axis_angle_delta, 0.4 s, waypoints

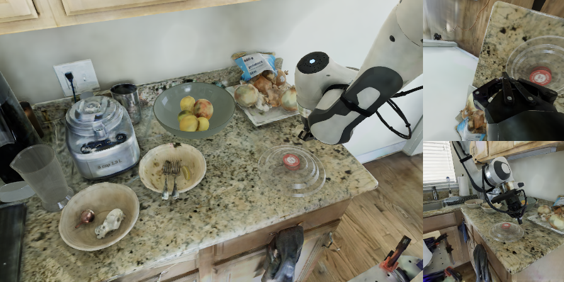R 498 -149 95, 11 -39 -91, -26 88 -41, 0. Camera 19 450 741, 65 -31 -69, -43 -90 0

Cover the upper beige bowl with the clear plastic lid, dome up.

position: -0.1 -0.5 -5.7; rotation: -0.11 -0.44 -0.89 0.9
